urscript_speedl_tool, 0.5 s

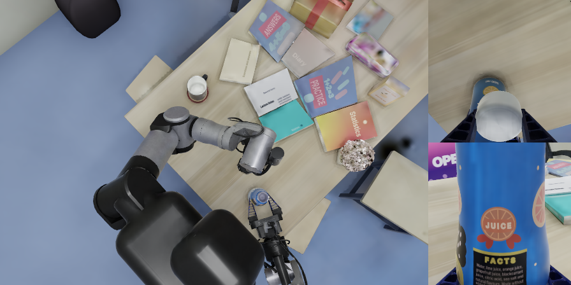R 167 1342 -14, -29 9 95, 96 0 29, 63. L 146 1237 90, 7 100 -7, 93 -4 37, 40. Camera 1423, 0 99 14, 100 0 0

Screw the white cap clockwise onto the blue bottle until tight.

speedl(in_tool([-0.001, 0.000, 0.000, 0.00, 0.00, 0.00]), a=5) # right
rq_move(108) # right
speedl(in_tool([-0.203, -0.028, -0.129, 0.07, 0.15, -0.56]), a=5) # left
rq_move(255) # left
